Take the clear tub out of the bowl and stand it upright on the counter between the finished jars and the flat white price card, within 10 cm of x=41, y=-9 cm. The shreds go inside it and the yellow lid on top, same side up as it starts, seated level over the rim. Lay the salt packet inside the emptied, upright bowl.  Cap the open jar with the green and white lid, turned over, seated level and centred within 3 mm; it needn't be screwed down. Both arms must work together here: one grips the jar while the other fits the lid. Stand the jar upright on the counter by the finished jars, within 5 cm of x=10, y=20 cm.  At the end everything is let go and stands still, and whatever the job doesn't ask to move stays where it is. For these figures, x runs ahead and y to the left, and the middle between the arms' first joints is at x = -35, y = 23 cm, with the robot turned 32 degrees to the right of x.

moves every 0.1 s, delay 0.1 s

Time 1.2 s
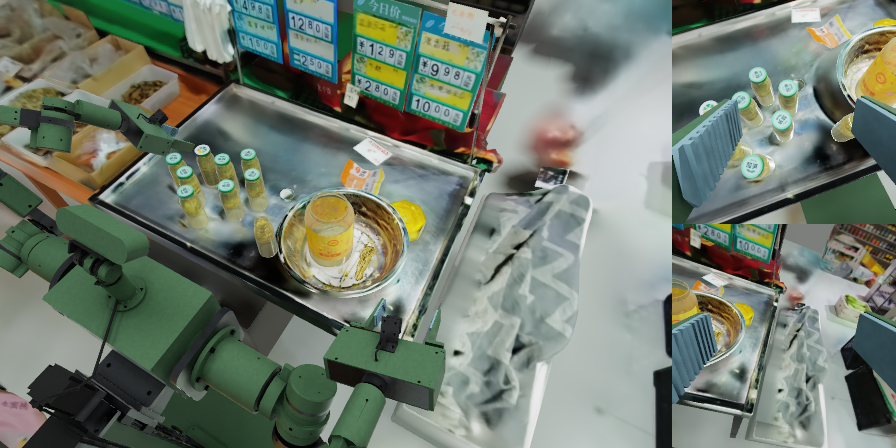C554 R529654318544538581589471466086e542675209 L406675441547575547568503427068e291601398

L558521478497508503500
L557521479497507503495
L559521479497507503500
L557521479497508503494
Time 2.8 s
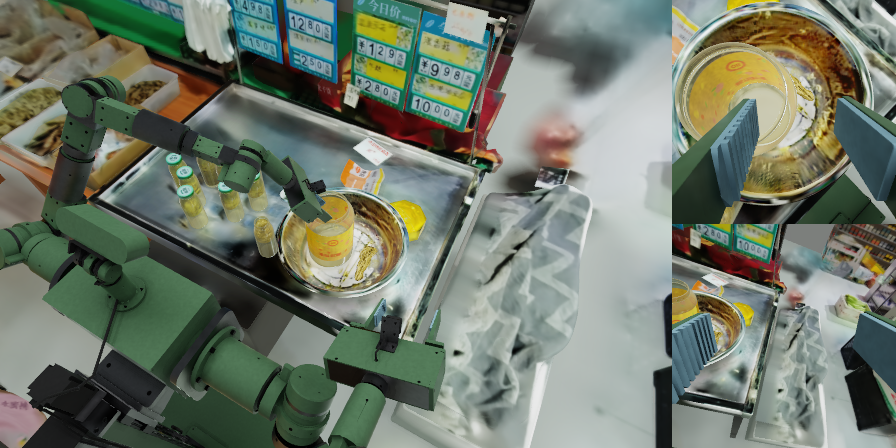C554 R529654318544538581589471466086e542675209 L492704408547587513533497406047e378620412

L500499502
hold
L499499502
hold
hold
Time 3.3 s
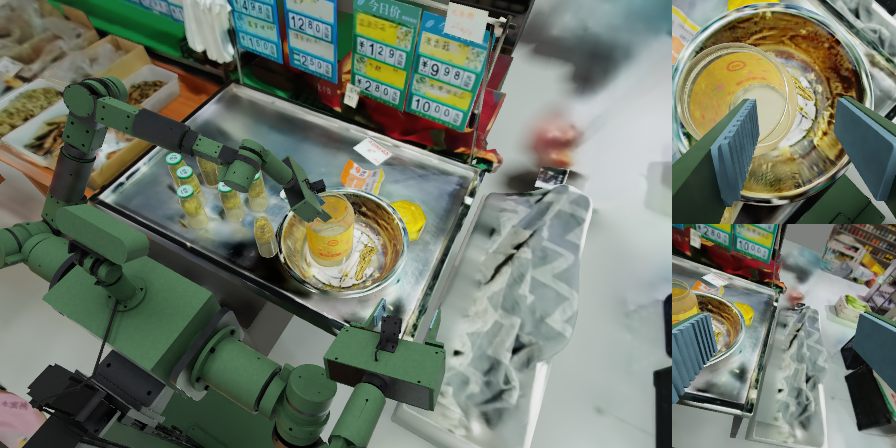C554 R529654318544538581589471466086e542675209 L492704408547587513533497406047e379621413

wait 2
L507515505
L513531509
L515535508
L516534506
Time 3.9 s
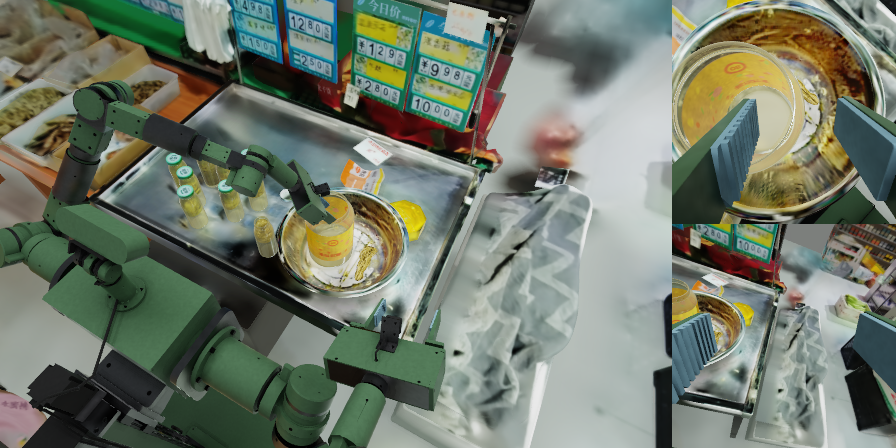C554 R529654318544538581589471466086e542675209 L496712411548587514533497406047e382624414

L512525504e513518508
L508517502e509515510
L504508501499500500460
L501502500499500500460
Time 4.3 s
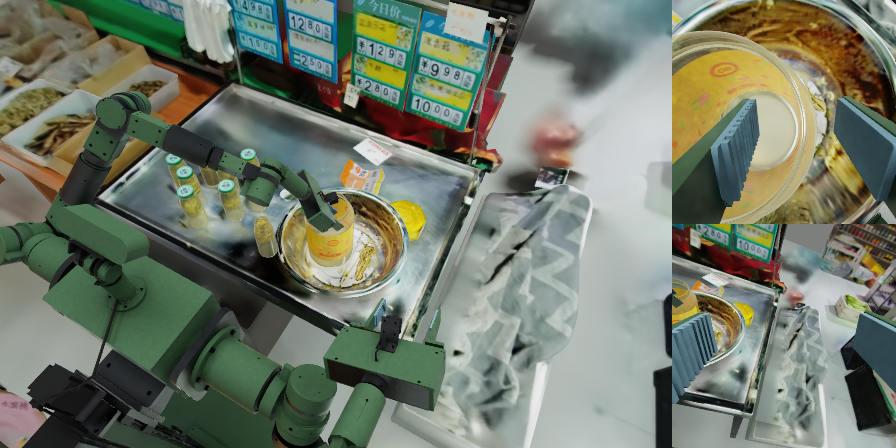C554 R529654318544538581589471466086e542675209 L500721413548587514533497406039e388631416

L500500500500500500469
L500500500500501500489
hold
hold
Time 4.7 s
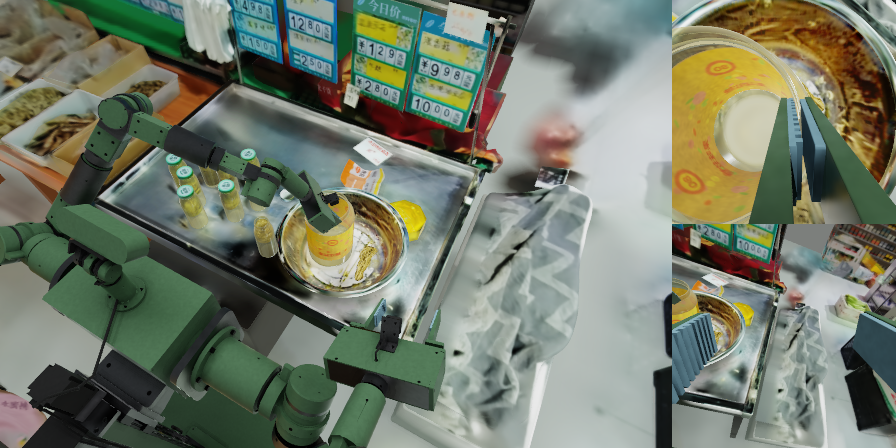C554 R529654318544538581589471466086e542675209 L500721412548587513533496406004e388632417

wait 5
L501483499
L501466499
L502448499
L503439499
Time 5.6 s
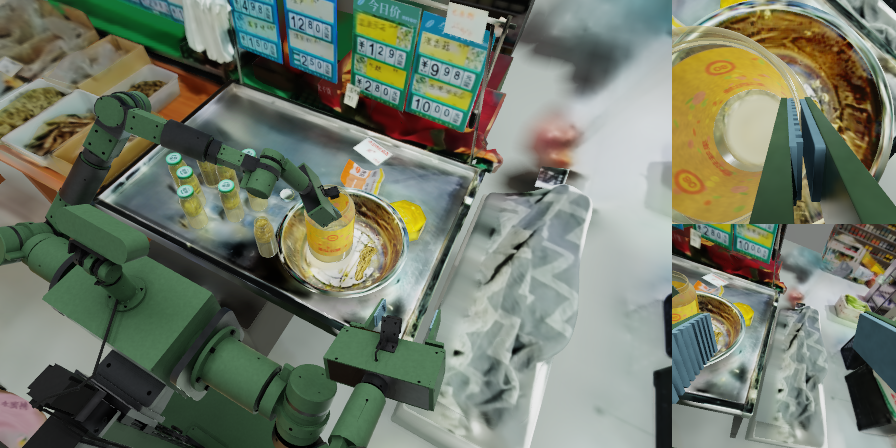C554 R529654318544538581589471466086e541674209 L500712412547587512532496405004e386630417

R499511513496501503500 L501437504500499499497
R498523526492502505500 L500436508
R498535537488503508495 L493453529500497500497
R497540544487504510495 L485472547500495500497
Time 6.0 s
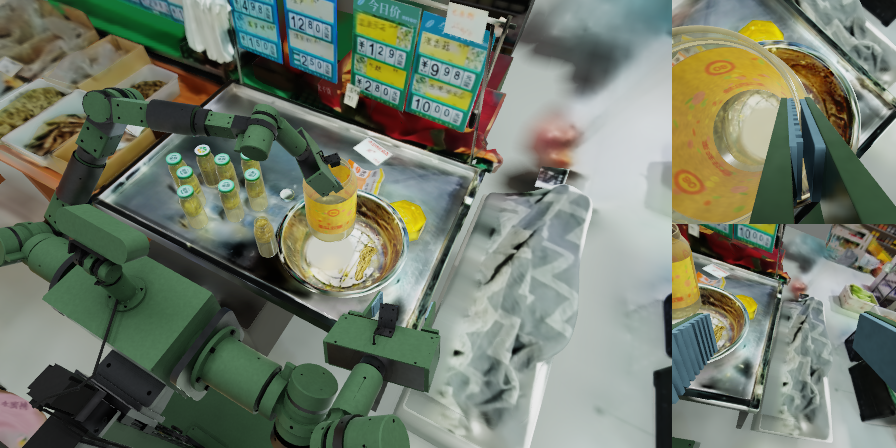C554 R529660326543547577590473466085e538665210 L501686416548587513533496406004e383627416

R497544547485504510494 L481487558500494500497
R497545548484503510495 L481498562500494500497
R497545548484503510495 L480503564500494500497
R497545547485504510500 L480502563500495500497
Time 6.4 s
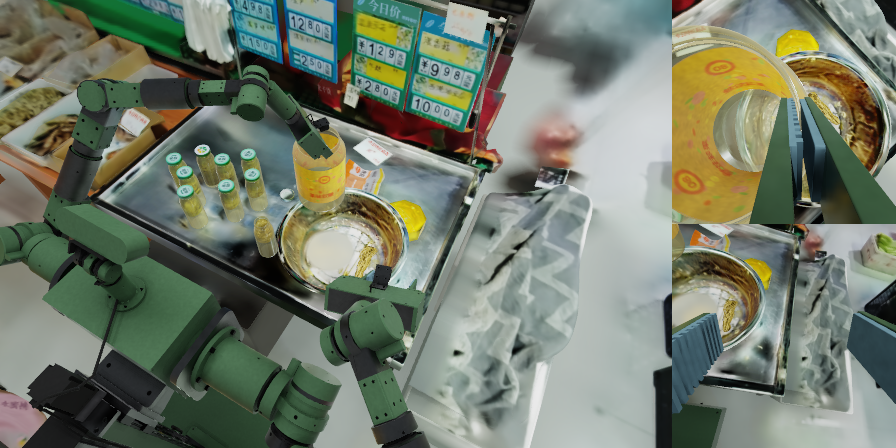C554 R527678346538568563592481466078e531634223 L493681440547587517541496409004e377627425

R497544546485504510495 L480504561500495500497
R497545548484503510495 L479507562499494500497
R496545548485503510495 L477513560499493500497
R495545547485504510500 L477517559500493500497
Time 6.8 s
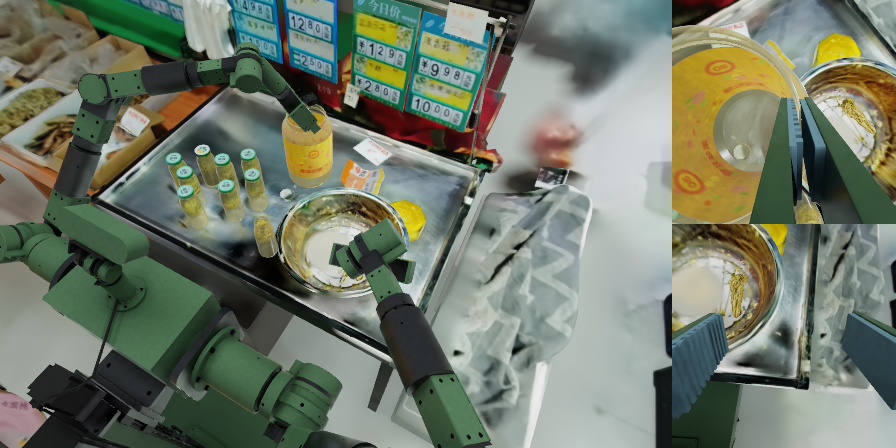C554 R526695366529584545592487464071e530611257 L485683466545587521548496412004e372631436

R495545547484504511495 L477522557500493500497
R495545547485503511495 L476527555500492500497
R496545546486503510495 L475531552500492500497
R495545547485504510500 L475534551500492500497
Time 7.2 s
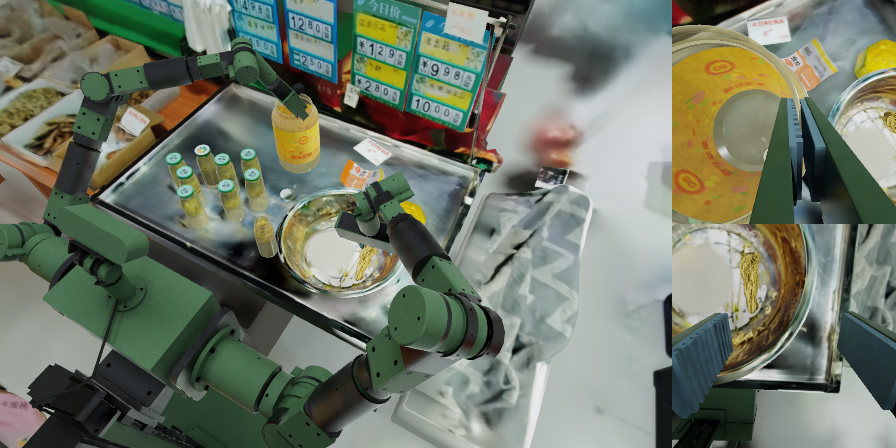C554 R525713387517595525592494461065e536609296 L475693490543587526557496418004e366637445

R495547545486504510495 L477536546500493500497
R496549543487503509500 L479538540499494500497
R498553538489502507500 L486538527499497500497
R498557533491502506500 L491538515500498500497
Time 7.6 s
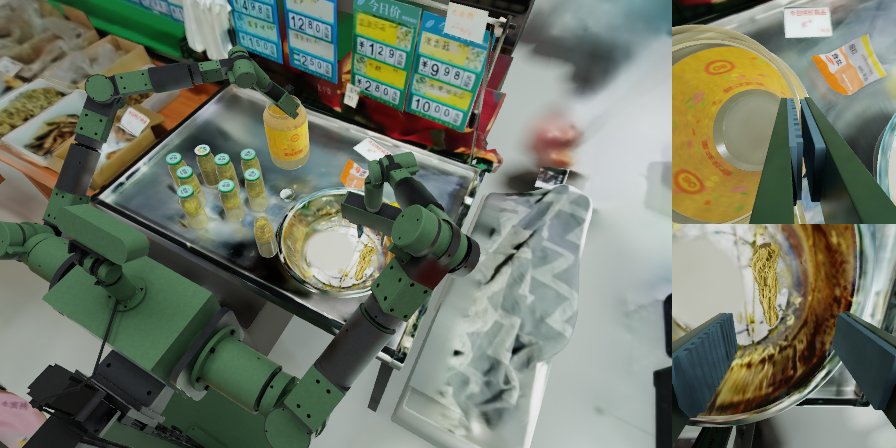C554 R524732406504600506590499457060e540623328 L466708508540587530565496424004e362644453

R501559525495501504500 L495530507
R503560520 L497522504
R503549513 L499517501
R502538509 L500512501
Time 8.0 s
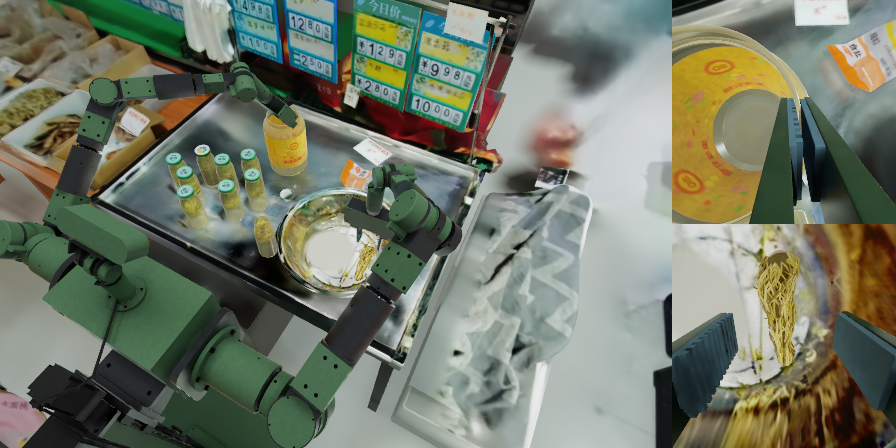C554 R525756416499600500590500456060e542639346 L465720511540587530566496425004e360649456

R501519504 L500506500
R500506501
hold
hold
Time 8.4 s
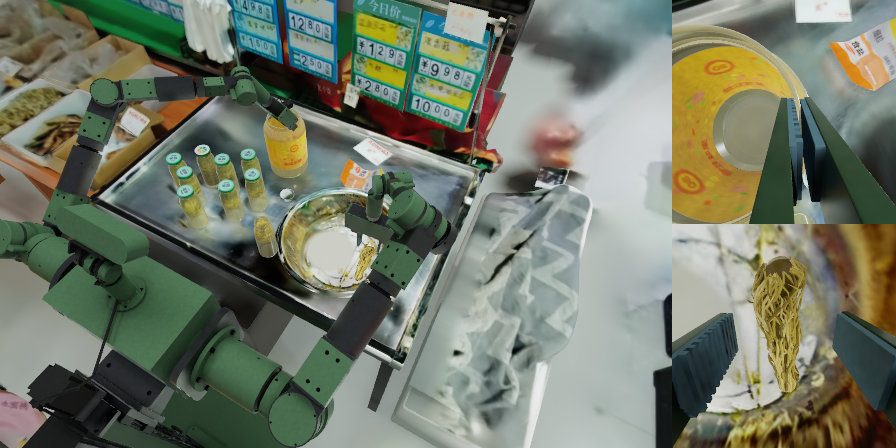C554 R525763418499600500590500456060e542645351 L465722511540587530566496425004e360649456

hold
R497514500500501500500
R494529501500502500500
R496532500
R499529500
R500520499
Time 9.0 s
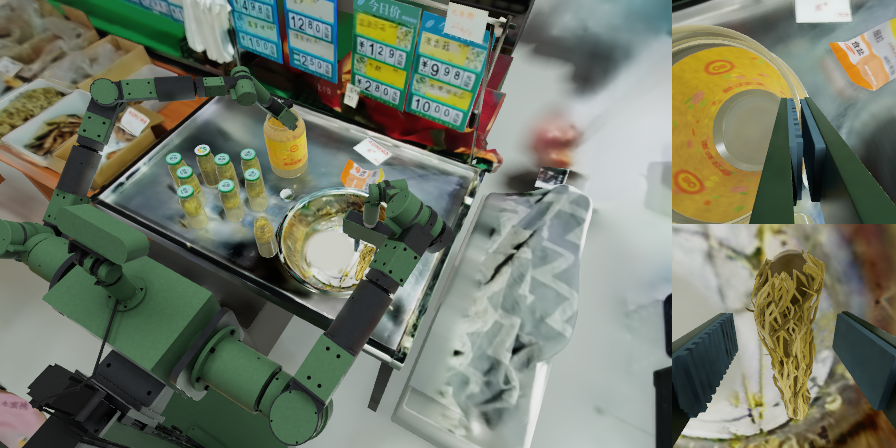C554 R524773418499600500589500455060e542650354 L465722511540587530566496425004e360649456

R499511499
R500504500
hold
hold
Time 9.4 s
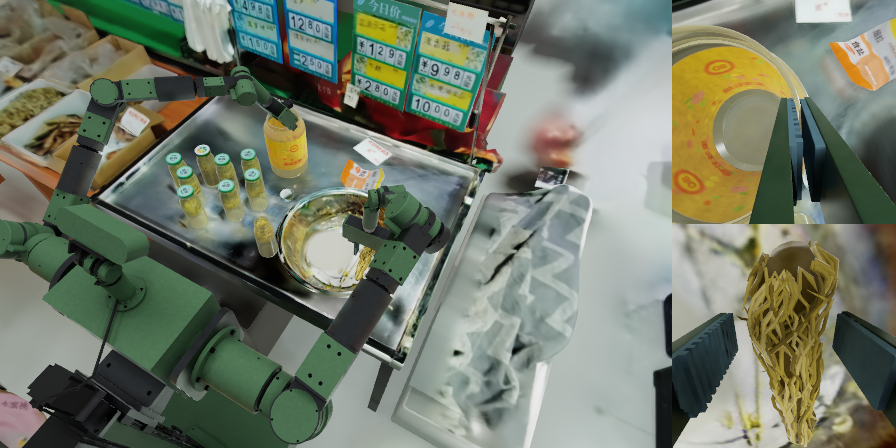C554 R524777418499600500589500455060e542653356 L465722511540587530566496425004e360649456

hold
R500502500
R500504500
R500503500500500500460
R500501500500500500460
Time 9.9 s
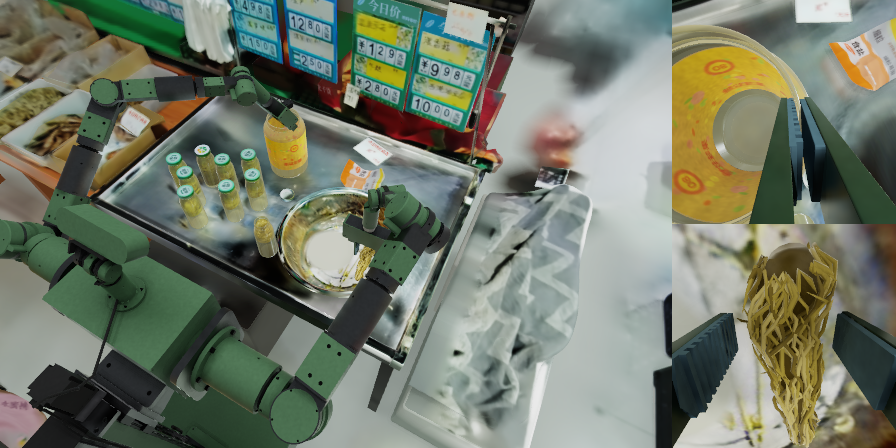C554 R524777418500600499588500453052e542653356 L465722511540587530566496425004e360649456

R499500502500499500470
R499499501500499500486
R499500500500500500487
R499500500500500500487
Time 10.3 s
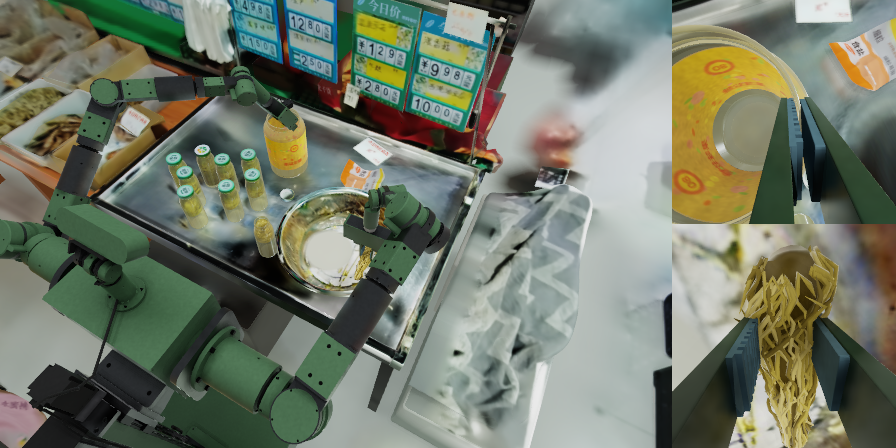C554 R525778418500600499589500454029e542653356 L465722511540587530566496425004e360649456

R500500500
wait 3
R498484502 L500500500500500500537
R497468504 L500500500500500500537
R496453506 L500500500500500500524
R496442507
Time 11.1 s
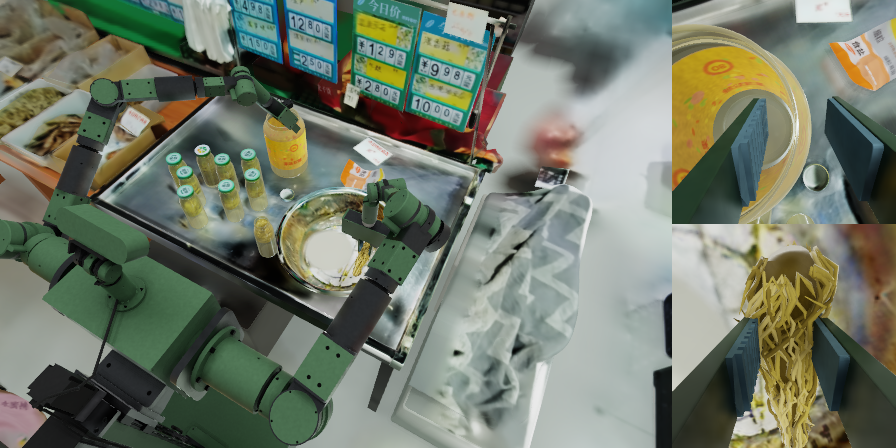C554 R523769419500600499589500454029e541648354 L465722511540587530566496425038e360649456

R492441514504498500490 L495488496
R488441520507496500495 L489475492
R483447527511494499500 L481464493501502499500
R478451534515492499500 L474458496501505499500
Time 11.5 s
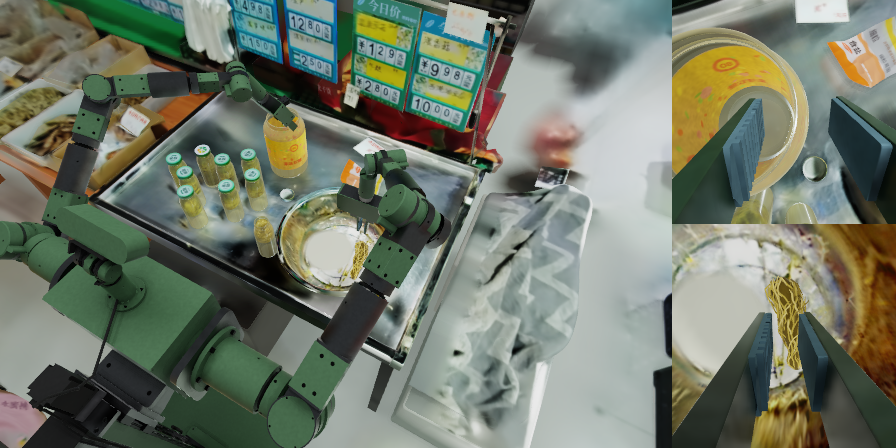C554 R519745426500600506590503458016e538638349 L461716509540587530565497424040e357646456

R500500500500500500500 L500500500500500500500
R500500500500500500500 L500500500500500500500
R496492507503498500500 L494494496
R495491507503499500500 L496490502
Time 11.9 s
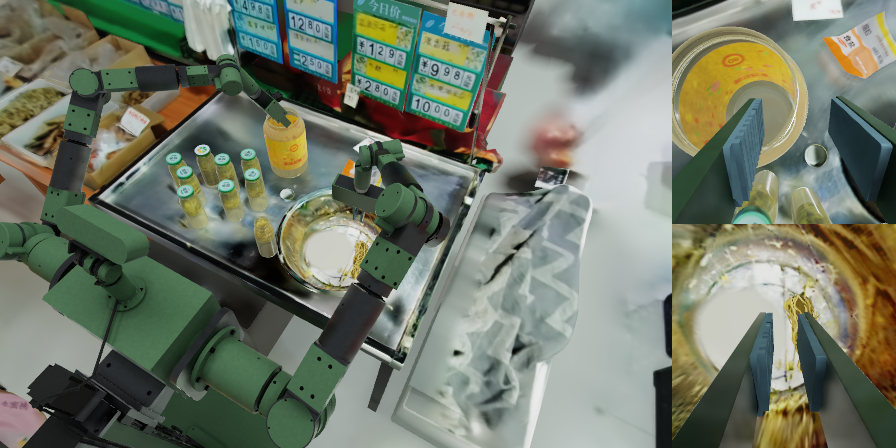C554 R516738431500599514592505462015e536634347 L457710508541587529563497422040e352642456

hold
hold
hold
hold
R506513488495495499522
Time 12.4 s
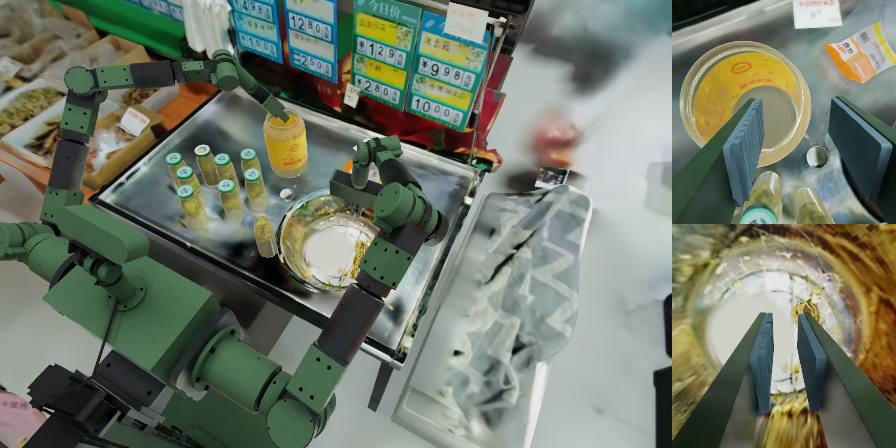C554 R515737432500599515592506462015e536634347 L457708509541586530562497422040e350641456

R511526477491490499522
R512543473490489499529
R511554474490490499521
R506549485494495500506
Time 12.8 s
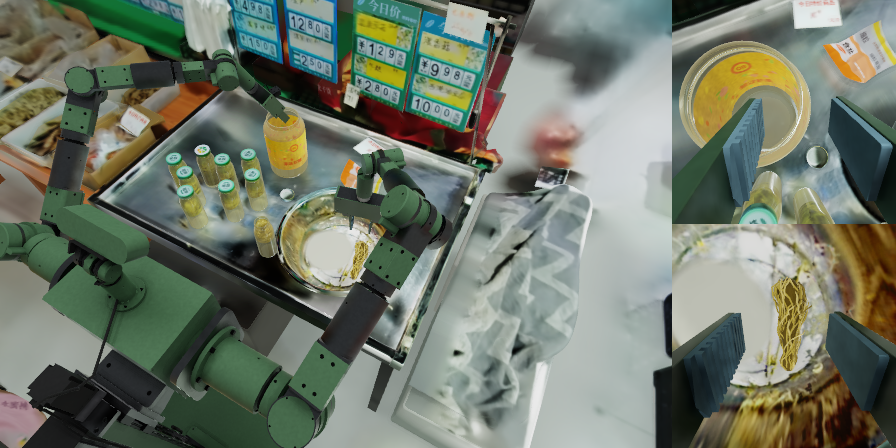C554 R519750423500600503597501475055e539639349 L457708509541586530562497422040e350641456

R501540496
R499522499
R500506500
hold
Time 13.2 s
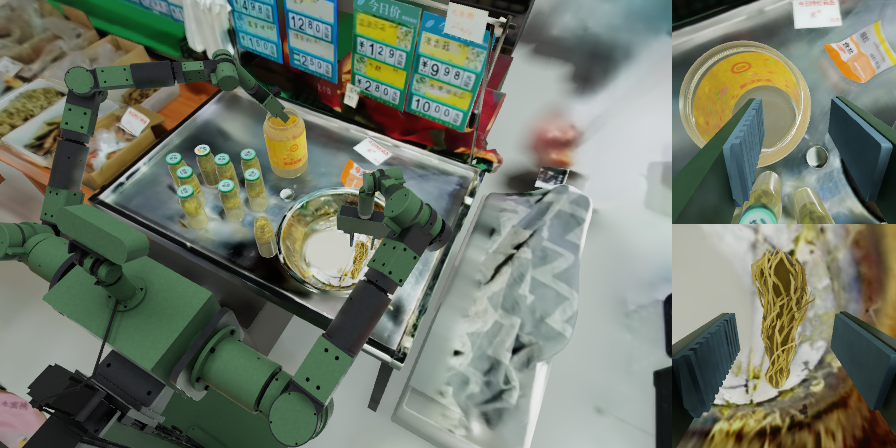C554 R520764420500600499597500477058e541647353 L457708509541586530562497422040e350641456

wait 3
R501510500
R502521501
R501524500
R500521500
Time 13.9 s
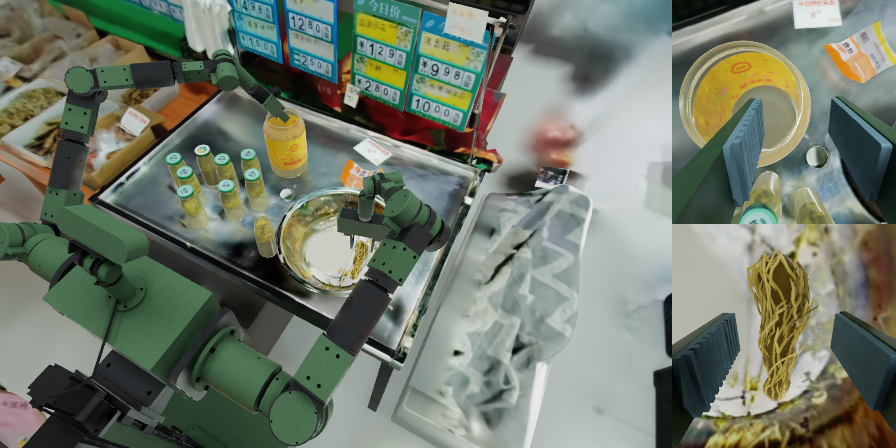C554 R520768421500600500597500478058e541649355 L457708509541586529562497422040e350641456

R500519500
R501518500
R500511500
R500503500
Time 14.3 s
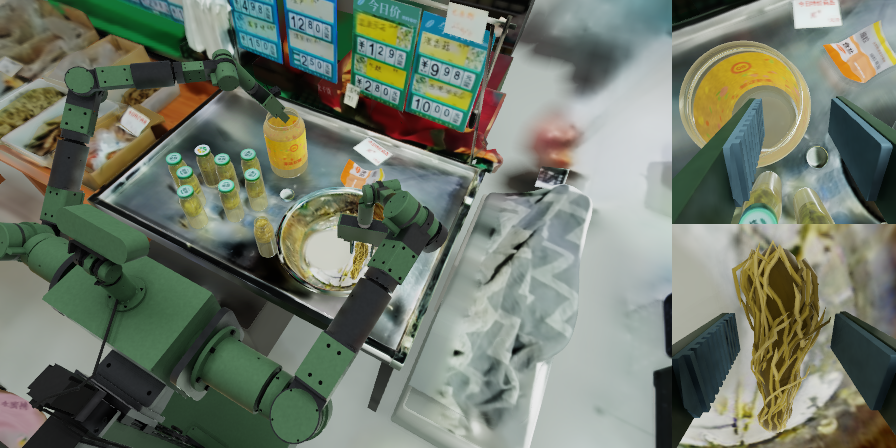C554 R520776421500600499597500478058e541654357 L457708509541586529562497422040e350641456

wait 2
R500501500
R500503500
R500503500
R500503500
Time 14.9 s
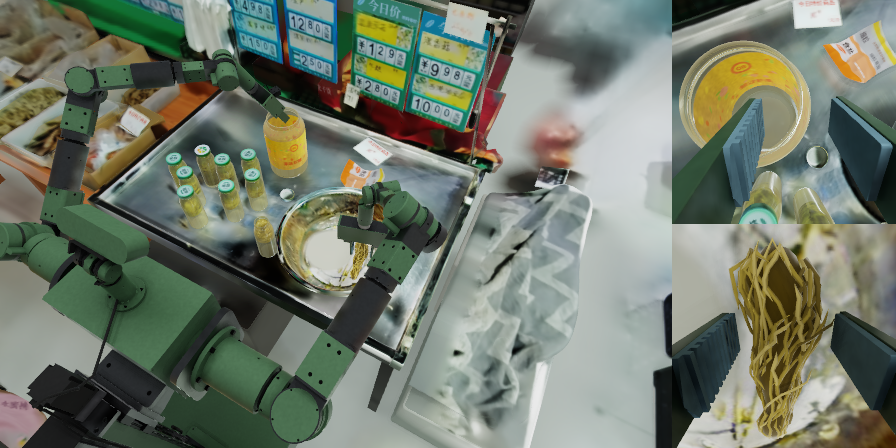C554 R520777421500600500597500478058e541655357 L457708509541586529562497422040e350641456

R500503500
R500503500
R500503500
R500503500
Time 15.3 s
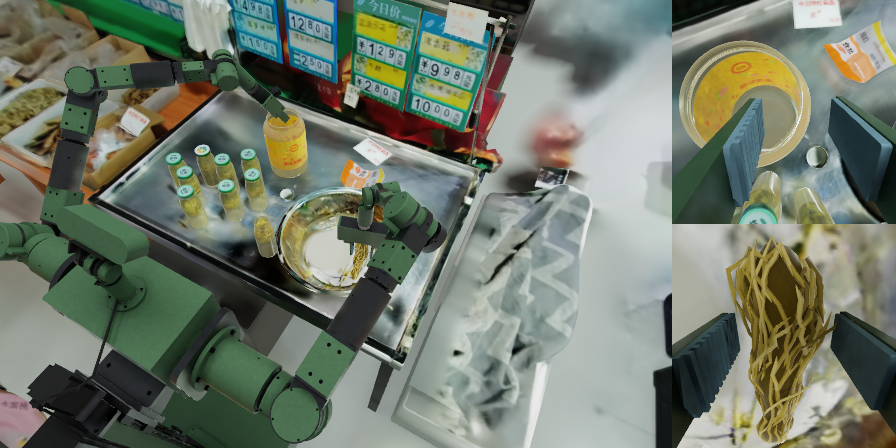C554 R520778421500600500597500477058e541655358 L457708509541586529562497422040e350641456

R500500500
R500500500
R500500500
R500499500
R500499499
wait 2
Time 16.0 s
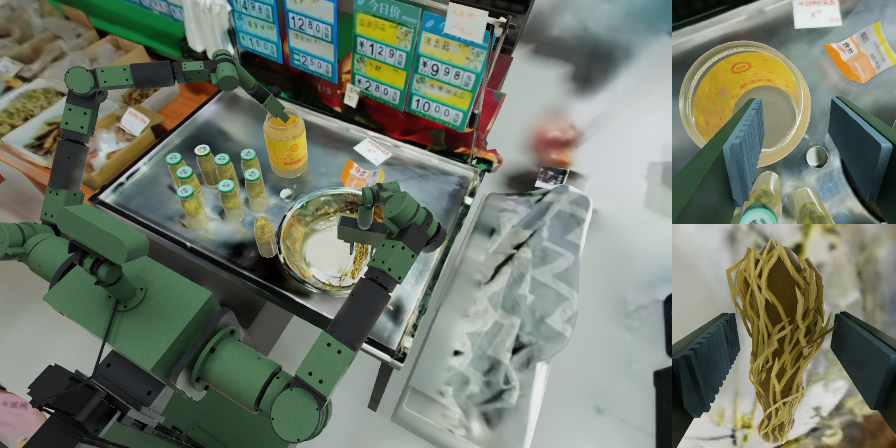C554 R520778421500600500597500477058e541655358 L457708509541586529562497422040e350641456

hold
hold
R500500500500500500460
R500500500500500500460
R500500500500500500473
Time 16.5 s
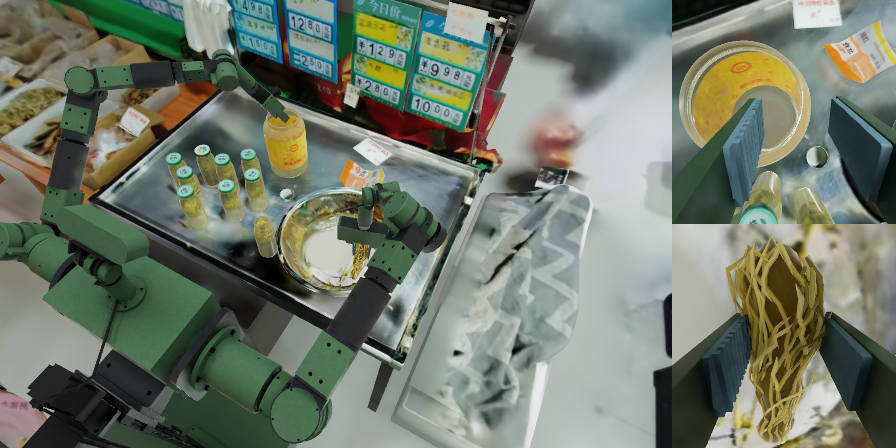C554 R520778421500600500597500477035e541655358 L457708509541586529562497422040e350641456

R500500500500500500487
R500500500500500500487
R500500500500500500487
R499482502 L488487504501503500500
R497465504 L475475508501507500500
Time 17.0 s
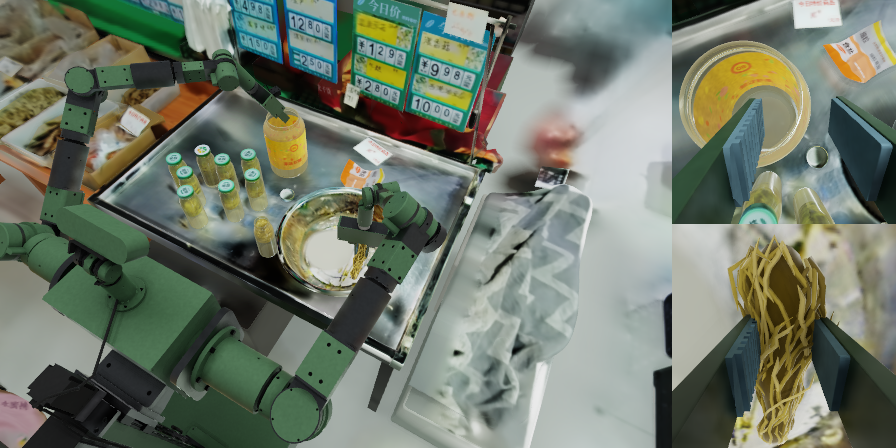C554 R520777421500600499597500477029e541654357 L456708509541587529562497421040e348641456

R495448508 L464463512502510499500
R495439509 L458457514502511499500
R491437516505498500490 L464462512501509499500
R487439522508497501490 L473471509501506499500
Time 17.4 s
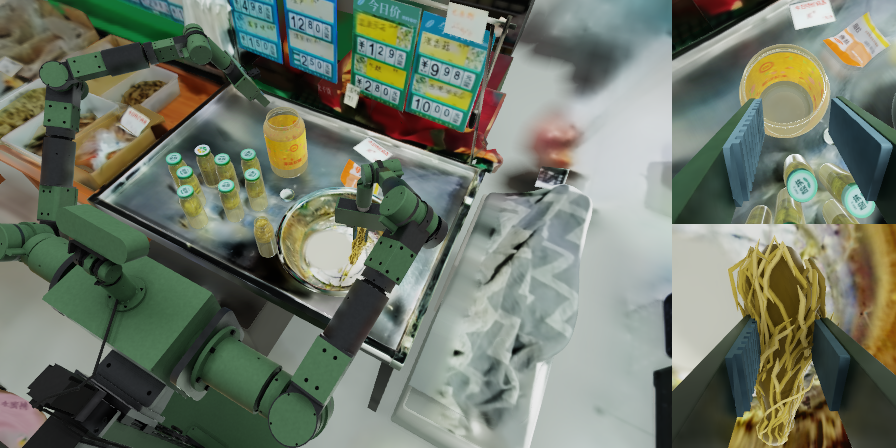C554 R518755424500600500598500478029e539644353 L441694514545586525549499413040e335639458

R480445531513495501490 L486485505501503500500
R476451539518493501490 L497496501
R472456543521492501490
R470459545523492501490
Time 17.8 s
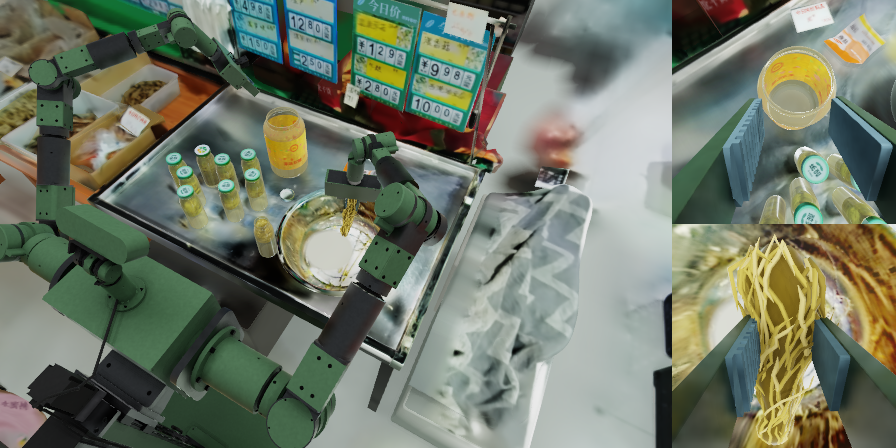C554 R509733438498598522599506487029e535634348 L436688516547585524546500411040e330639459

R470461546523491501490
R471462545522491501490
R470462546523491502490
R469462545523490502490
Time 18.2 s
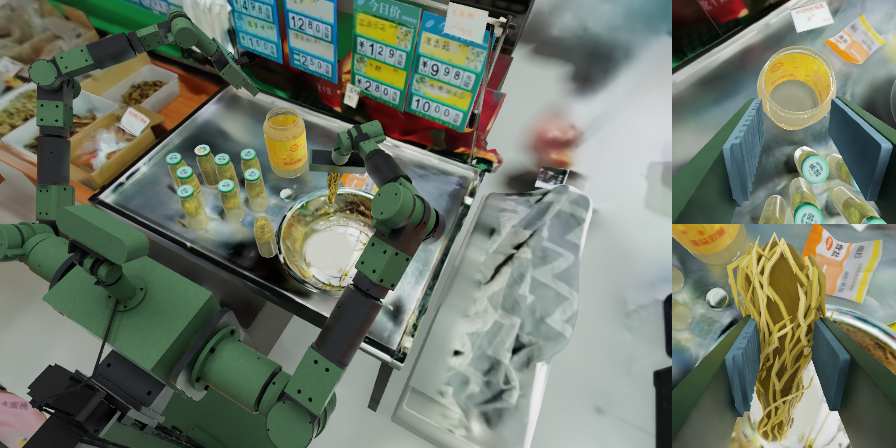C554 R497716458491584553600509502029e533631346 L436688516547585524546500411040e330639459

R470463544522491501490
R469462545523491501490
R469463546523491502490
R469464546522491502490
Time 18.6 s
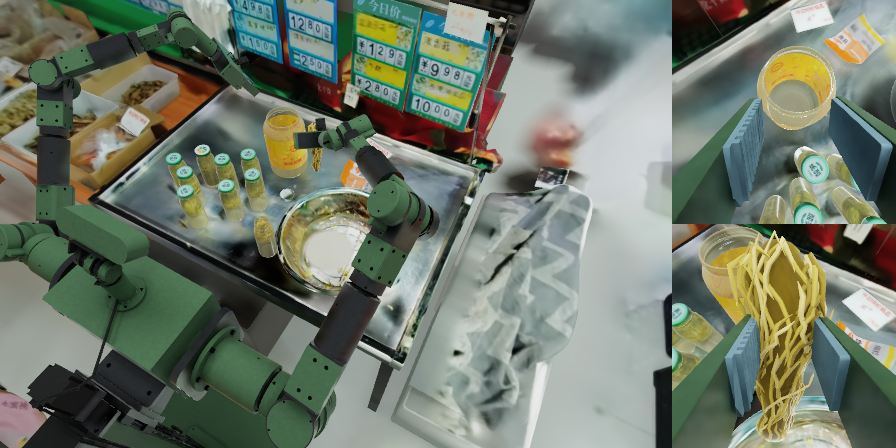C554 R484699478481561577598507519029e531633349 L436688516547585524546500411040e330639459

R468469547520492502490
R467475547518493502490
R468485546514494502490
R469491544511495503490
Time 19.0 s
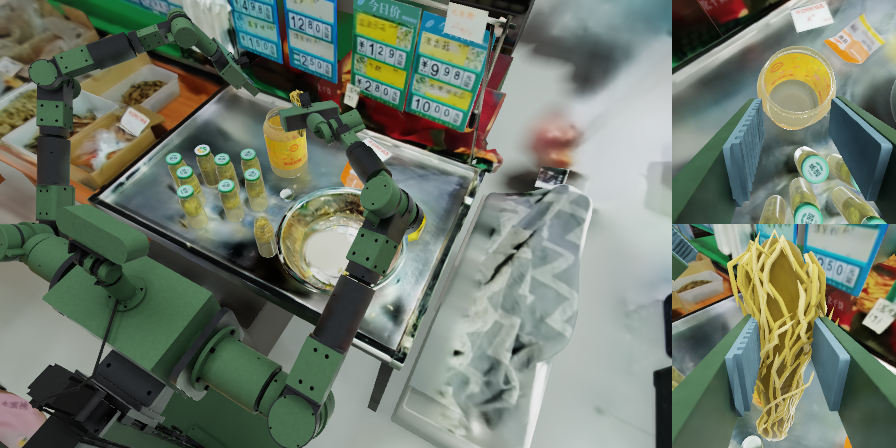C554 R471686498470537588595501532029e527644360 L436688516547585524546500411040e330639459

R469499544508496503490
R468504544506496503490
R473517535504497504490
R480527527503498504490
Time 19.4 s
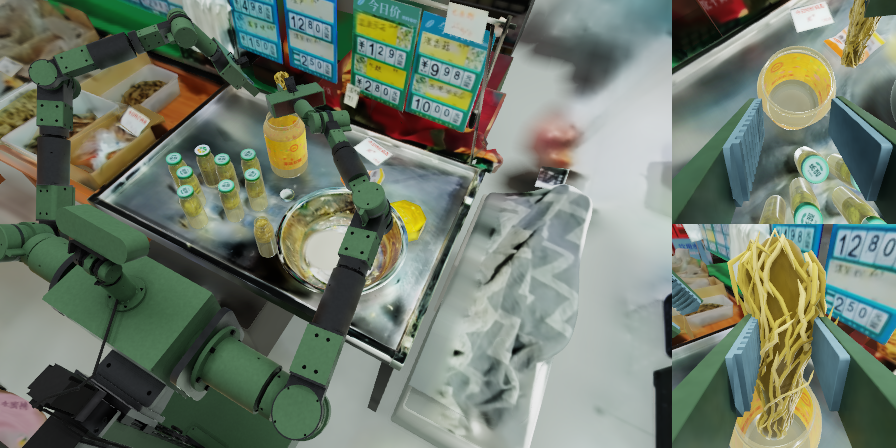C554 R458685517463524590592498538029e519667374 L436688516547585524546500411040e331639459

R488534515 L510500505
R494538506 L520500509
R498536502 L522501508
R499532501 L521501507
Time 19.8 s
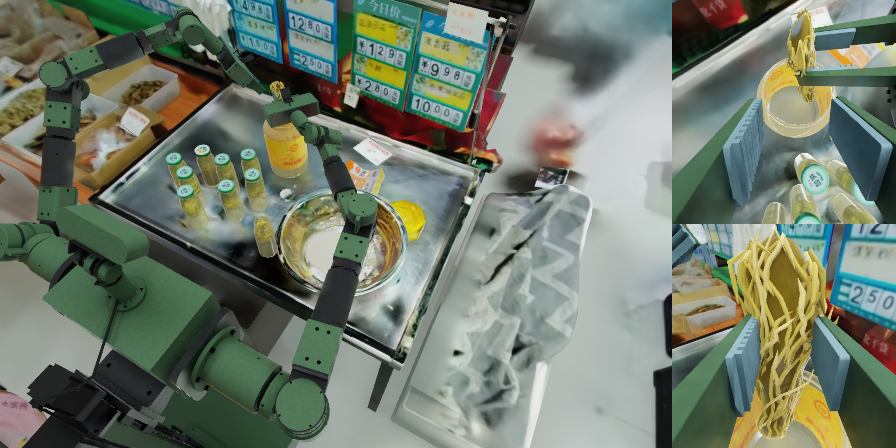C554 R454699523462521590592500539029e513683380 L441688518547585524546500411040e337640459

R500518500 L512501504
R500506500 L504501500
hold
hold
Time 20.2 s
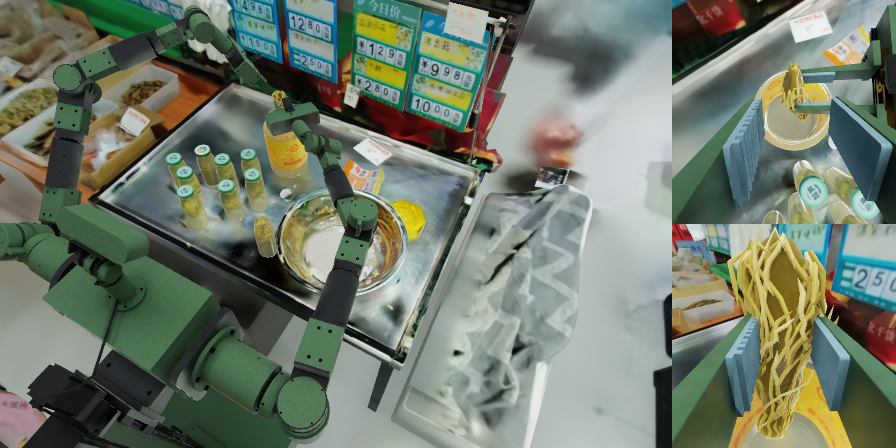C554 R454706523462522590592500539029e513689380 L446688519547585524545500411040e344642458

hold
L508507506
L516513511
L518518510
L518521509
L513518506
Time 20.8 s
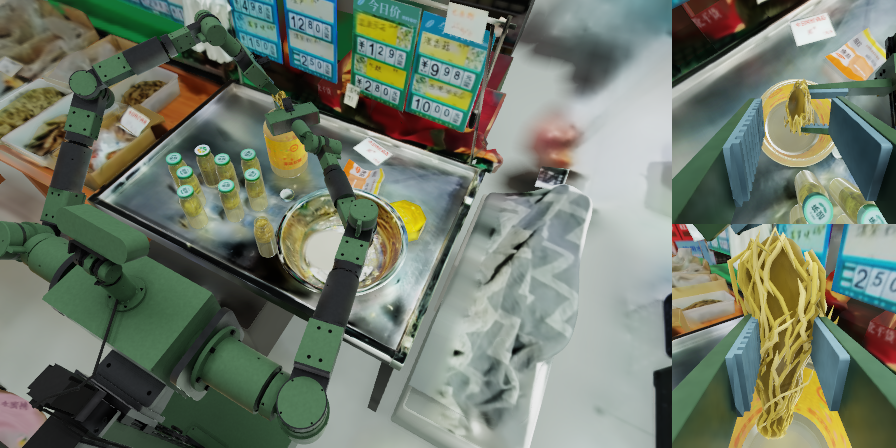C554 R454706523462522590592500539029e513689380 L451693523547585524546500411040e350646459

L509514503
L504507502500500500460
L501503501500500500460
L500500500500500500476
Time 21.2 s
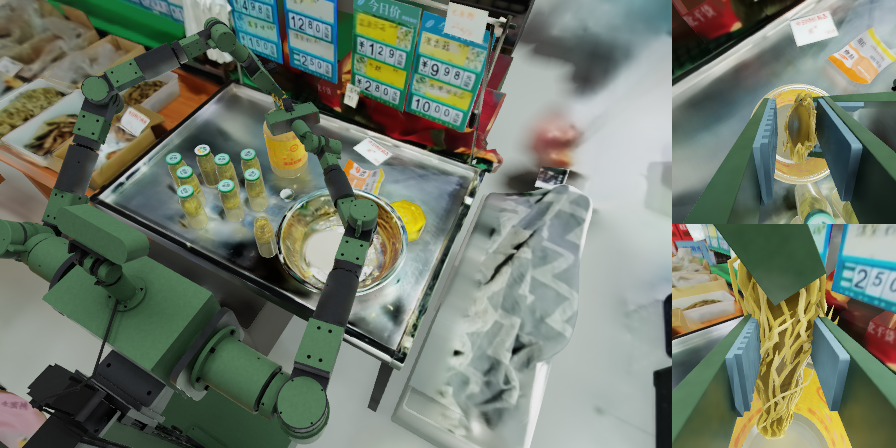C554 R454706523462522590592500539029e513689380 L455698524547585523545500411015e354650459

L499500500500500500495
L500500500
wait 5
R500500500500500500534
R501500500500500500534
